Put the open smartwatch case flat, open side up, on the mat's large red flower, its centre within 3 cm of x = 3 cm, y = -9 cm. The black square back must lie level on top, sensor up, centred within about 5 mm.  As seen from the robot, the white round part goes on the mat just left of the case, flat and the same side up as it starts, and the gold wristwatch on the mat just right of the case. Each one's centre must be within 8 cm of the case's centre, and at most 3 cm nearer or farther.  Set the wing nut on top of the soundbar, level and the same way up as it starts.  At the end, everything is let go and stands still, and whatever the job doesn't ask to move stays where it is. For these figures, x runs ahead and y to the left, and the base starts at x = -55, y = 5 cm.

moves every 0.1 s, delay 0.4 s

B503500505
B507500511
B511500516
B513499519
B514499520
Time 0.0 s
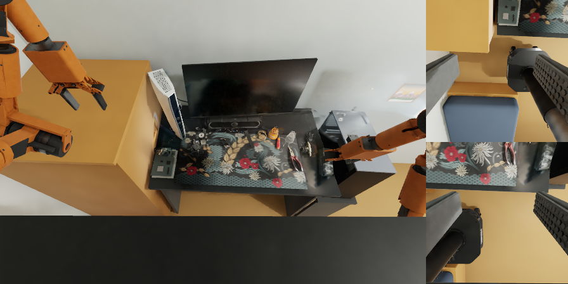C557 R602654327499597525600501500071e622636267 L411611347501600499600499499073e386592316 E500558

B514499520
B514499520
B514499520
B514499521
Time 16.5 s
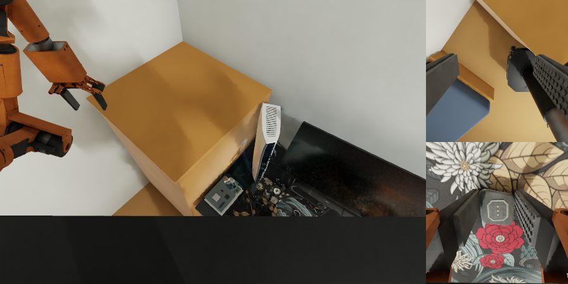C557 R588758272508600495569498572036e629642225 L411612350501600499600499499073e386594319 E500558

hold
hold
hold
R500493501
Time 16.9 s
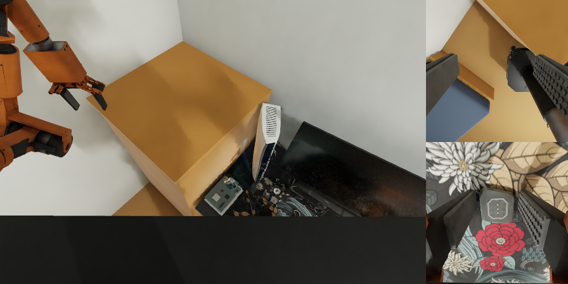C557 R588759272508600495569498572044e629642225 L411612350501600499600499499073e386594319 E500558

R500486500
R496477511501494502500
R494470522501489503500
R494468526501494502500
R493468526
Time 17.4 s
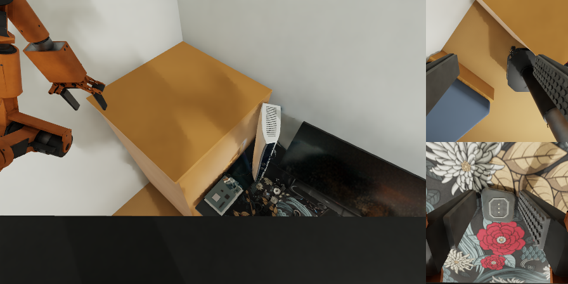C557 R587756272508600495569498572044e630642226 L411612350501600499600499499073e386594319 E500558

R496481515
R499495505
hold
hold
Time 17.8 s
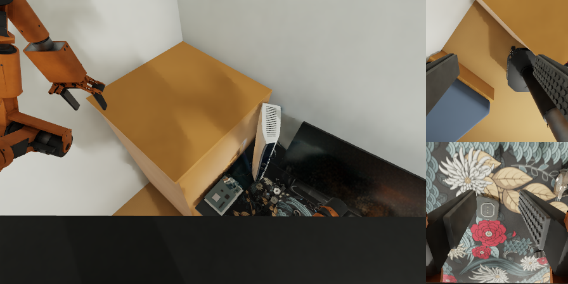C557 R584742283505600497562499578044e632641230 L411612350501600499600499499073e386594319 E500558

hold
R499501509501500500500e495502503
R500502535504500499500e485506509
R500503564507499499500e471511518
R501503583509499499500e459513525
R501504585508500499500e450512529
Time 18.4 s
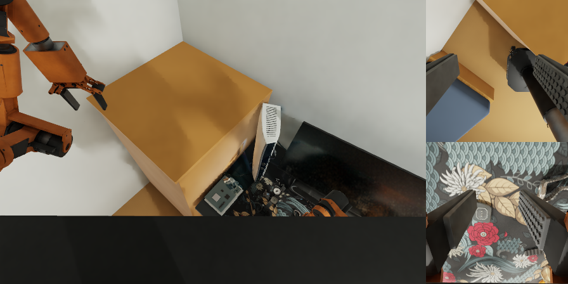C557 R584741284505600498562499578044e630642233 L411612350501600499600499499073e386594319 E500558

R497506575504499499500e443509533
R489510558500497501500e440504534
R479514538497494503500e442499532
R469517520495493504500e447495528
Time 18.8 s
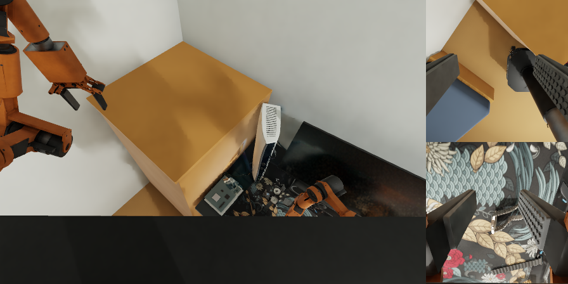C557 R586743319508599509560488579044e612645244 L411612350501600499600499499073e386594319 E500558

R462516506494492504500e454493523
R463512499495492504500e465493517
R474507497497495504500e479495510
R489502499498498502500e492498504
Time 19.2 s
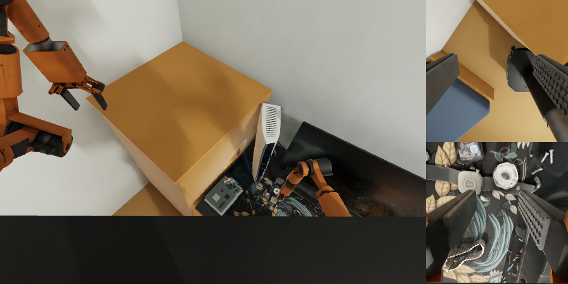C557 R578749333504600505552494585044e592646255 L411612350501600499600499499073e386594319 E500558

hold
hold
hold
hold
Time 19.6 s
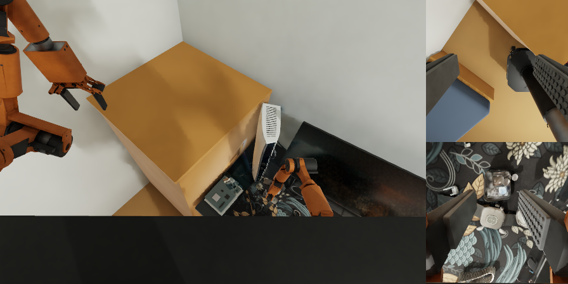C557 R569752333500600501547499588044e582644260 L411612350501600499600499499073e386594319 E500558

R500506500
R499512499500501500500
R498510500
R499509501
R501511501
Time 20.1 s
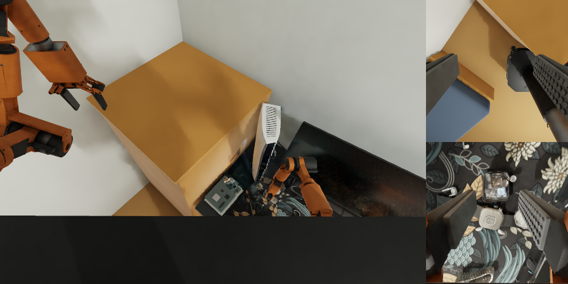C557 R569753332500600500547500588044e582644261 L411612350501600499600499499073e386594319 E500558

R502508500
R502505501
R501503500500500500481
R500501500500500500481
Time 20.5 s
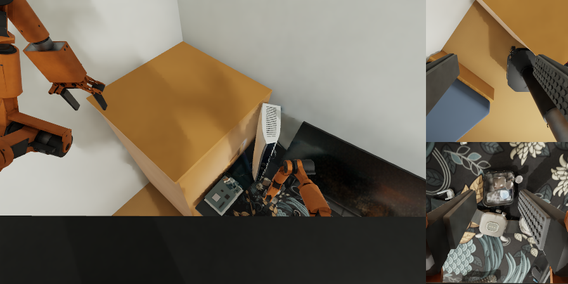C557 R569758332500600500547500588044e582643262 L411612350501600499600499499073e386594319 E500558

R500500500500500500487
R500500500500500500493
R500500501500500500493
R500500500500500500493
